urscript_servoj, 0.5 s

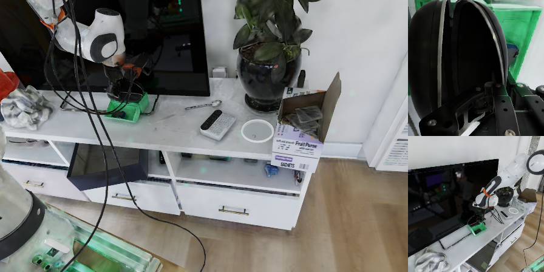R joints 15 44 6 -108 21 151 -101, 561 262 98, -8 24 -97, -98 -22 3, 8. Camera -35 -472 701, 60 36 -71, 41 -90 -11
servoj([0.2678, 0.7639, 0.1132, -1.8768, 0.3644, 2.6429, -1.7568])
rq_move(233)

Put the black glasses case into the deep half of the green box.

servoj([0.2495, 0.7897, 0.1322, -1.8652, 0.3727, 2.6876, -1.7733])
rq_move(255)
